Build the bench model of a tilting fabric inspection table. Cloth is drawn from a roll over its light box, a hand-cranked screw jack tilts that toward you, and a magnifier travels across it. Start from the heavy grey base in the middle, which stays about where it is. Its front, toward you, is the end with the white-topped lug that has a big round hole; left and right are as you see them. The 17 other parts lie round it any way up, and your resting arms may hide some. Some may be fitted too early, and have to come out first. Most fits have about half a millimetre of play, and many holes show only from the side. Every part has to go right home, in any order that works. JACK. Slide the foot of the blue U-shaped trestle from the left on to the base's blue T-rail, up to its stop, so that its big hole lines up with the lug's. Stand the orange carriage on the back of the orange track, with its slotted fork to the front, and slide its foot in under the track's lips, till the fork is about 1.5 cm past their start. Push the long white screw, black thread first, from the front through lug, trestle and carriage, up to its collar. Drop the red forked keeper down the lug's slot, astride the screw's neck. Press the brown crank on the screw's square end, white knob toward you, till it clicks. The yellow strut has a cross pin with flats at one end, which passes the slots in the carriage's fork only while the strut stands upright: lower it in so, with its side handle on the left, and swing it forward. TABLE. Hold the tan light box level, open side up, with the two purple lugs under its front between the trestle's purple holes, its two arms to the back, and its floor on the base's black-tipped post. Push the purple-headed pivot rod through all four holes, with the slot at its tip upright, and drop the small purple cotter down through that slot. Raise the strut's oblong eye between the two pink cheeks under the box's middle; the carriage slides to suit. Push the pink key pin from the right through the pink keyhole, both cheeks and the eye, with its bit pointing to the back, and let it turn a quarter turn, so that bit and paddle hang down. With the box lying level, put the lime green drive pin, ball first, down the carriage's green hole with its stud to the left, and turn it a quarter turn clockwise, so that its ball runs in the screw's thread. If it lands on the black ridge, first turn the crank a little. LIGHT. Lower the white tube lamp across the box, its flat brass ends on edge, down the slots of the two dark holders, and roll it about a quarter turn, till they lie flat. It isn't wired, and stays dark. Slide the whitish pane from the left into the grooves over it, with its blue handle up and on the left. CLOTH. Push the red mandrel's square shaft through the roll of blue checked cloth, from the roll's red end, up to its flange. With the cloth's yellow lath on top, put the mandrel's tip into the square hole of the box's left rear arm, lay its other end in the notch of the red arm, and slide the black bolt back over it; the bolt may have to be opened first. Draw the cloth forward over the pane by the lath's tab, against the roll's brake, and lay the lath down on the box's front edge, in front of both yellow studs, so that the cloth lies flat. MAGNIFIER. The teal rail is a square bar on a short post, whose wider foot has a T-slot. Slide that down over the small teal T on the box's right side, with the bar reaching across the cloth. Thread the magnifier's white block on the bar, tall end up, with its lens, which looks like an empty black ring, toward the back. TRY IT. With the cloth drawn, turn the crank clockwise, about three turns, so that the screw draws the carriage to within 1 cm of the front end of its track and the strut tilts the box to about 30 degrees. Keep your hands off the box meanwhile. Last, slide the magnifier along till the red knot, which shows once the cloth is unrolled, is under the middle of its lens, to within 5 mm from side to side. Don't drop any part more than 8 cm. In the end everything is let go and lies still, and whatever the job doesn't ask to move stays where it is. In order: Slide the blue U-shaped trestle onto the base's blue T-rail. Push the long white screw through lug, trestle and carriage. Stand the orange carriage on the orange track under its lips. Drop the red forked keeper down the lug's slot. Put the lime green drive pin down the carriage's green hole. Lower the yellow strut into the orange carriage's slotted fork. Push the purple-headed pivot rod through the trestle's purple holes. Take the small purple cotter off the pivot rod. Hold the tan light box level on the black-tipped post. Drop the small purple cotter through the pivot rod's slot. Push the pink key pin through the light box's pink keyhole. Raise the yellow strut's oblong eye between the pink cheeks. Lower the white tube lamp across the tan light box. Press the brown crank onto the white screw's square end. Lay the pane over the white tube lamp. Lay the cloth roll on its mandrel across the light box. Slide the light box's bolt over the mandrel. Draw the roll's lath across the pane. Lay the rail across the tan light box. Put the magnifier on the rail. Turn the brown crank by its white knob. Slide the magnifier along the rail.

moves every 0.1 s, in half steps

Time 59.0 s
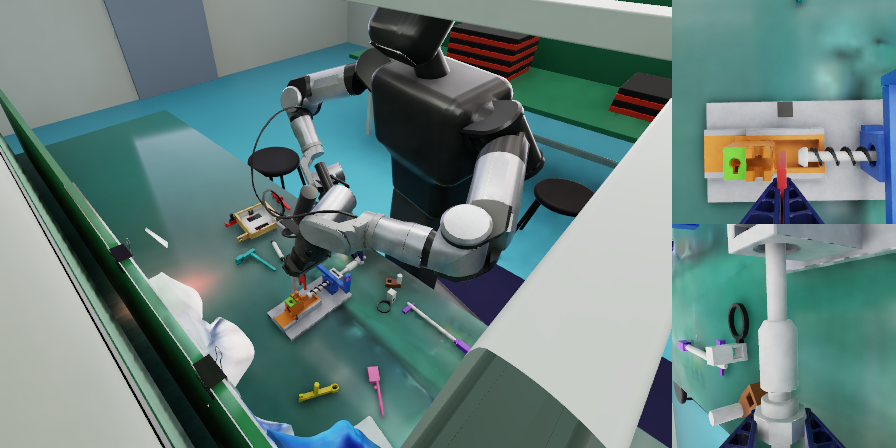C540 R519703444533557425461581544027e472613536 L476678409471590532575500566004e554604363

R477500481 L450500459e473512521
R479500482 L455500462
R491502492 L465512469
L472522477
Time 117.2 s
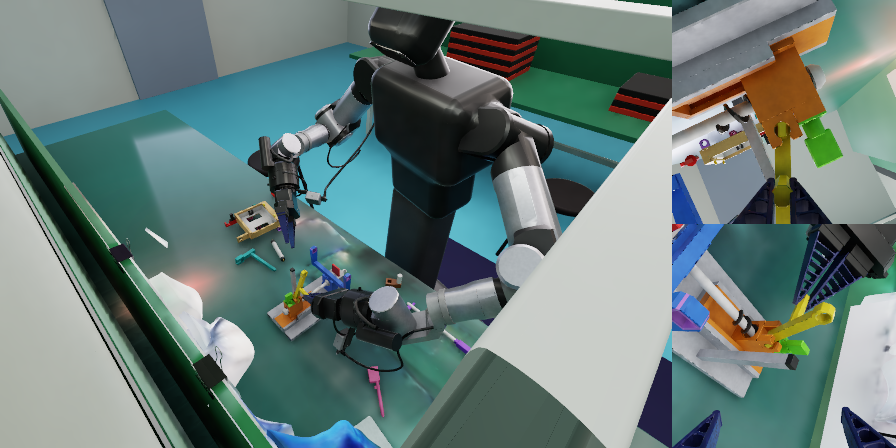C540 R469674433521554418490418444069e499637545 L480689402428548550430456443010e586622362

L509504508477498528491
L509504508480498528491
L507506507480498528491
L507506504478498527491
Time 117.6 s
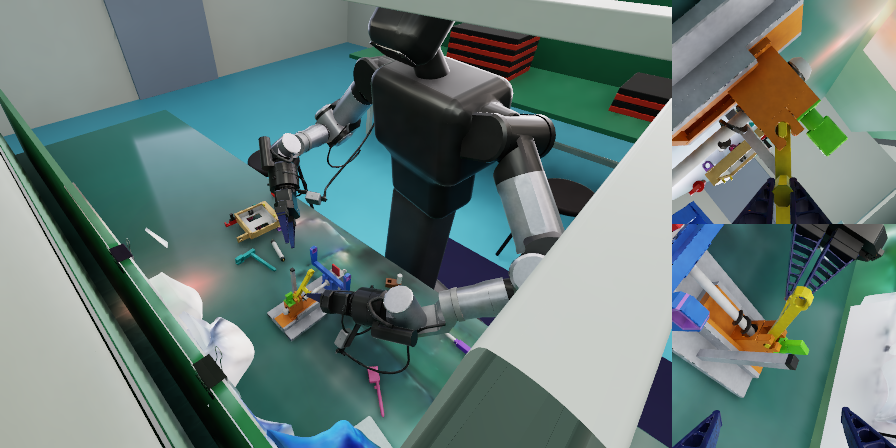C540 R469674433521554418490418444069e499637545 L481691403419540542443433453010e595631369

L507506504478498527491
L505506503477498528491
L506508502480498528491
L506508499480498528491
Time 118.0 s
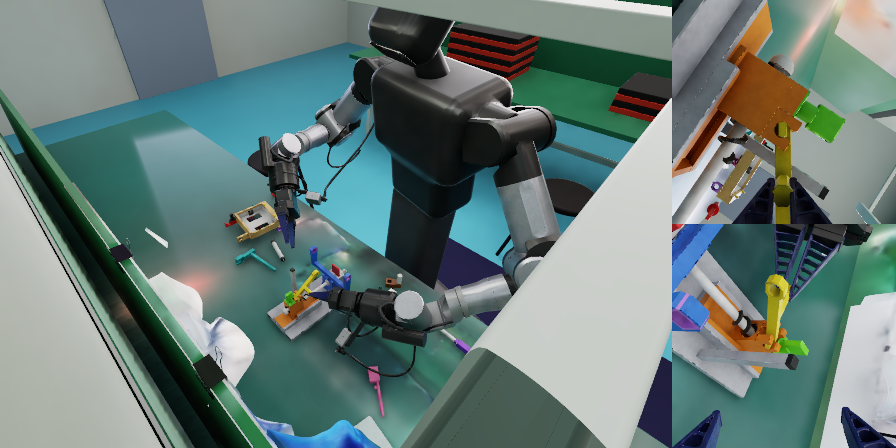C540 R469674433521554418490418444069e499637545 L482692404411528536459415466010e601640381

L504510500478498527491
L503506499489498514491
L504506498489498514491e499524547
L503508499479500525491e491532563
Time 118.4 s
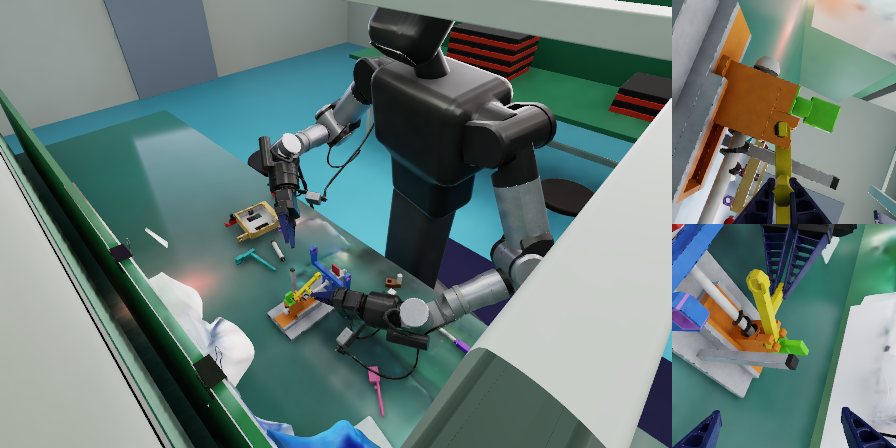C540 R469674433521554418490418444069e499637545 L483693405408519533473406479010e602646392

L503510499480498528491
L501510498480498528491
L502506497490498515491
L499502494
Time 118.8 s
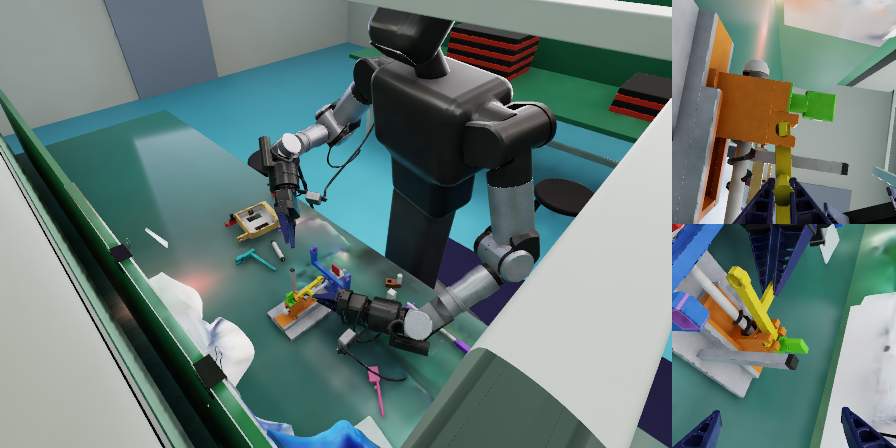C540 R469674433521554418490418444069e499637545 L484695405405508531488401489010e598650400

L498498496
hold
hold
L498498499500500500529
L498498499500500500529
